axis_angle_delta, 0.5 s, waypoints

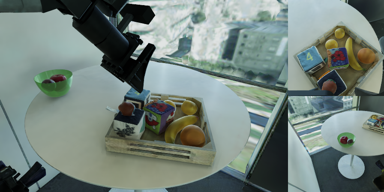R 483 -147 197, 66 -20 -72, -30 -96 0, 74. Camera 156 -405 402, 72 47 -50, 56 -83 3

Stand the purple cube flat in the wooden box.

position: -5.1 0.7 1.2; rotation: 0.34 0.77 0.53 0.3; gripper: 7.4
